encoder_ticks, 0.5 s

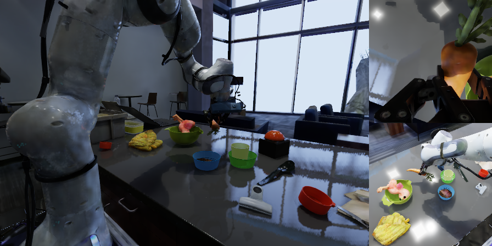R joints -31 20 34 -113 18 148 -63, 685 55 137, 31 33 -89, -74 67 0, 34. Camera -110 -447 345, 73 65 -21, 67 -75 -2
1694,2276,2431,762,2254,3735,1327,34

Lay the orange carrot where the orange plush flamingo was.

1615,2288,2378,807,2279,3695,1286,0
